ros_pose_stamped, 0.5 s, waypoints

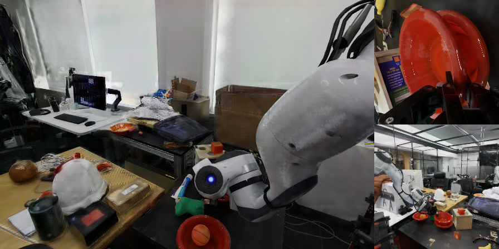R 622 87 93, 38 -64 -67, -32 59 -75, 16. Camera 244 584 604, 71 -61 -35, -65 -76 1
pose: {position: {x: 0.6217, y: 0.0865, z: 0.0930}, orientation: {x: -0.229, y: 0.883, z: -0.393, w: 0.113}}
gripper: {position: 0.0163}

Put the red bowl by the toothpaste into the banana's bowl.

pose: {position: {x: 0.6214, y: 0.0891, z: 0.0766}, orientation: {x: -0.240, y: 0.881, z: -0.394, w: 0.106}}
gripper: {position: 0.0170}
